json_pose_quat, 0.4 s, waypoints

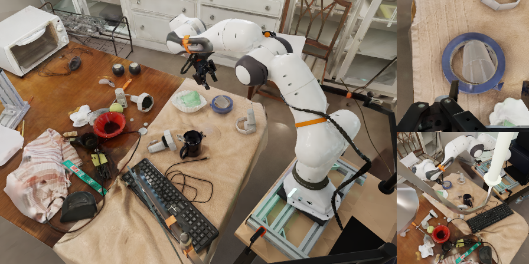R 593 -133 122, -59 -7 -81, -17 98 4, 68. Camera -86 720 1139, 41 -46 -79, -75 -67 0
{"arm": {"position": [0.593, -0.133, 0.122], "rotation": [0.310, 0.086, -0.947, 0.006], "gripper": 0.068}}

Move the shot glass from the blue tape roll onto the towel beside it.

{"arm": {"position": [0.550, -0.139, 0.047], "rotation": [0.414, 0.098, -0.904, 0.043]}}
